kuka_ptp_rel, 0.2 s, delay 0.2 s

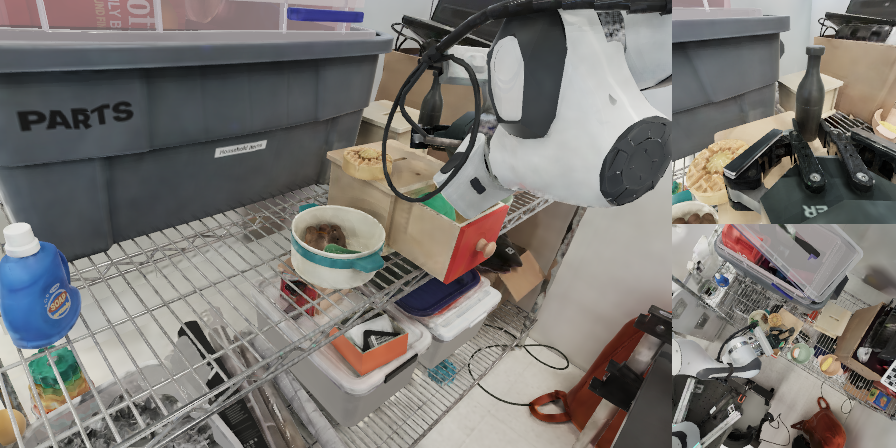R joints 34 51 -40 -112 -149 142 15, 714 -143 153, 85 -44 -28, -46 -89 -1, 27. Camera 357 382 353, 61 -60 -51, -65 -75 10

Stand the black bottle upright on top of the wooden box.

PTP_REL {A1 -0.13, A2 0.11, A3 0.19, A4 -0.02, A5 0.13, A6 -0.33, A7 -0.07}
GRIP(0.0)
